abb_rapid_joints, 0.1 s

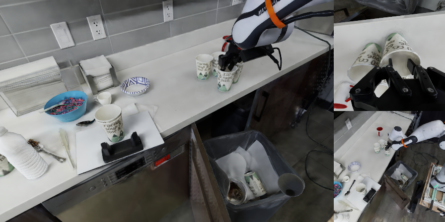R joints 3 16 -11 -117 8 154 -6, 674 -83 106, 35 -4 -94, 12 99 1, 41. Camera 160 519 517, 67 -36 -65, -52 -85 -7
MoveAbsJ [3.4,15.9,-10.6,-117.5,7.6,154.3,-5.8], vmax, fine, tool0;
g_MoveTo 41.4;

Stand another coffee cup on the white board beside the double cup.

MoveAbsJ [3.4,15.3,-10.5,-119.0,7.6,156.6,-6.4], vmax, fine, tool0;
g_MoveTo 52.7;
